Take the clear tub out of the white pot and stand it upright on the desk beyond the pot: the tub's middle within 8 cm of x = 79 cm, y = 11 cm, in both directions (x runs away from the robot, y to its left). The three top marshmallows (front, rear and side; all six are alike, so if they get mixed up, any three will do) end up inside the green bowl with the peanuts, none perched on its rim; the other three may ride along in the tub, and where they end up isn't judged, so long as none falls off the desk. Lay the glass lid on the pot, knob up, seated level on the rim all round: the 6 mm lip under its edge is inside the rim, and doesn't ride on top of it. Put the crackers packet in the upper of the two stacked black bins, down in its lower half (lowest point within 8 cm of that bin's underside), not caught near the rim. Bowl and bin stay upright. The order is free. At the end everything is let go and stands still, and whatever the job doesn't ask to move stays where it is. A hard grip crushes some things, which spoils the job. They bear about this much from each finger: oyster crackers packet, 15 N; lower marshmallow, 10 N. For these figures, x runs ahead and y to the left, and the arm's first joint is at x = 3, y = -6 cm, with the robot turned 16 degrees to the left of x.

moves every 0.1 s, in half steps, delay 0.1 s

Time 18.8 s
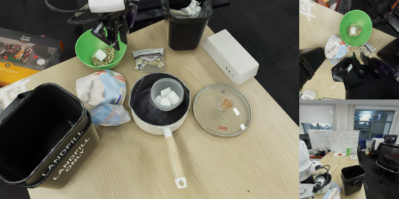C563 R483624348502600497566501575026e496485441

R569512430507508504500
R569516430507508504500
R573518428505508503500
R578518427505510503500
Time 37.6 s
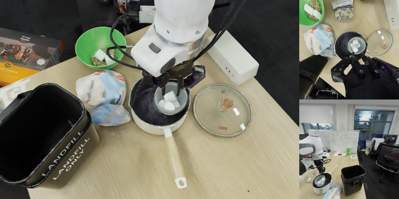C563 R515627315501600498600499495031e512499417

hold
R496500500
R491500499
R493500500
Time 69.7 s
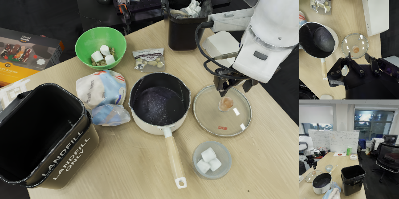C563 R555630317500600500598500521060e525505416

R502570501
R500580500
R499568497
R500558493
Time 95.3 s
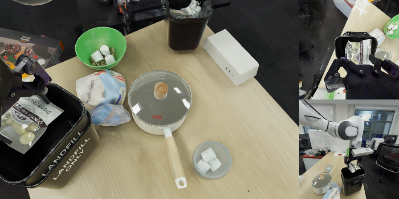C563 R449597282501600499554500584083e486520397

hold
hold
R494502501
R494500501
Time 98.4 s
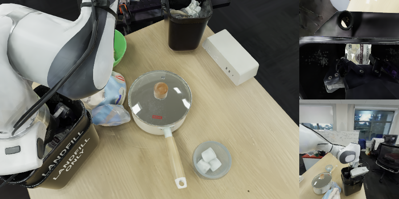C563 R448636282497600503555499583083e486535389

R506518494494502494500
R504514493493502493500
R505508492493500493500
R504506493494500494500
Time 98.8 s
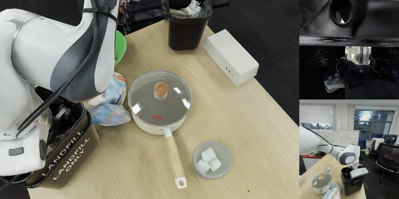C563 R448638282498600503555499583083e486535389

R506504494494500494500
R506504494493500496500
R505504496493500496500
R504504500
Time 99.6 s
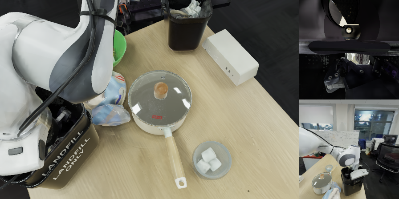C563 R449640281500600500556500583083e486535389

R502492504
R502494504
hold
hold
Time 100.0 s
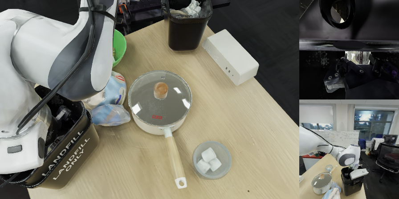C563 R449639281500600499556500583083e486534389

hold
hold
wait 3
R499502497502500501506
R498502499502500501506
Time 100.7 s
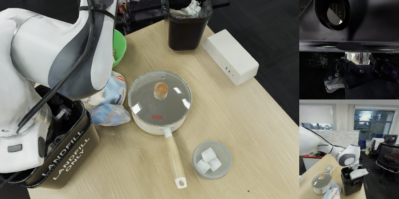C563 R449639282500600500556500583084e486534390

hold
hold
hold
hold
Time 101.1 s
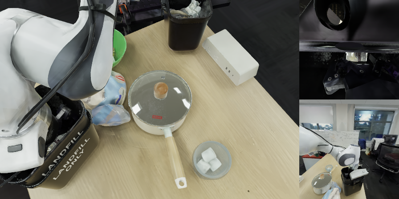C563 R449639282500600500556500583088e486534390

hold
hold
hold
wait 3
R497474498
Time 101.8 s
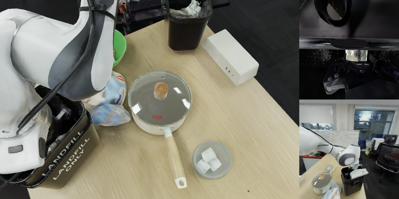C563 R450639281501600500556500583088e486534389

R496446500
R496406500
R498374503
R500352507
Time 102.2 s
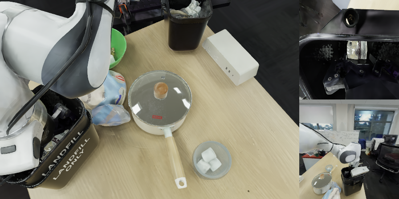C563 R449633280500600500555500584088e486533390

R502342511
R503344514
R502348516
R502358527
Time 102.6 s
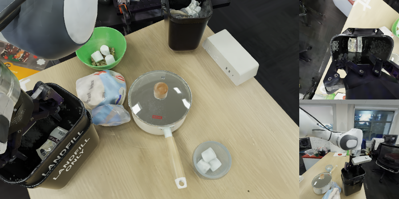C563 R449610280500600500554500584088e486526393

R501366536
R498392539
R501414539
R502448530
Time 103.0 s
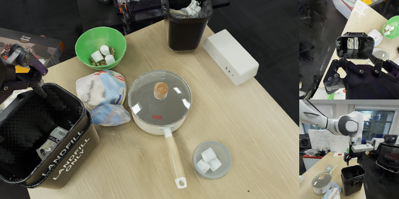C563 R449590283500600500554500584088e486519397

R504476524
R503494518
R503502518
R504502517
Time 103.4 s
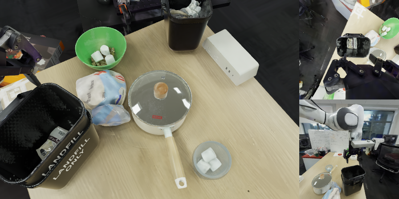C563 R449586284500600500554500584088e486517399

R502500516
R503498514
R503496509
R504498505
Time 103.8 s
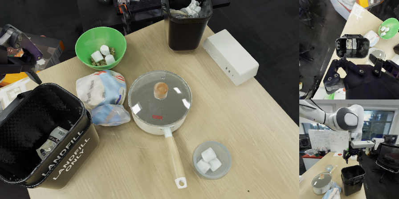C563 R449586286500600501555499583088e486516399

hold
hold
R500504496
R498502496
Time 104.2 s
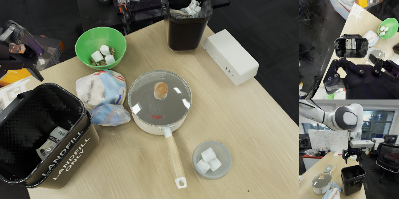C563 R449586287500600501556499583088e487514400

hold
hold
hold
hold
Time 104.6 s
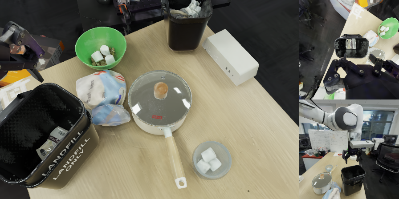C563 R449586287500600500556500583088e487514400

hold
hold
hold
hold
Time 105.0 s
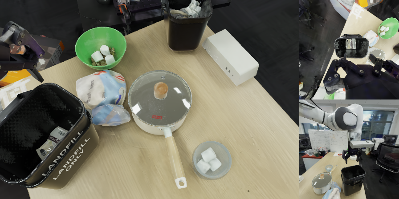C563 R449586287500600500556500583088e487514400

hold
hold
hold
hold
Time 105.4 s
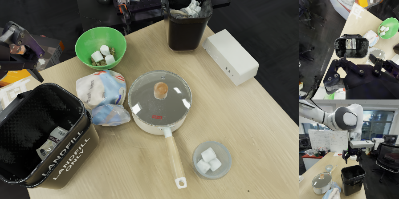C563 R449586287500600500556500583088e487514400

hold
hold
hold
hold
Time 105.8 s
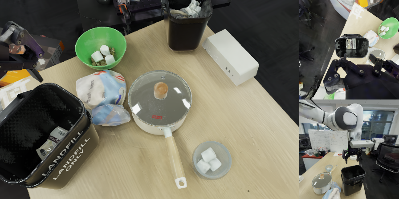C563 R449586286500600500556500583088e487514400

done
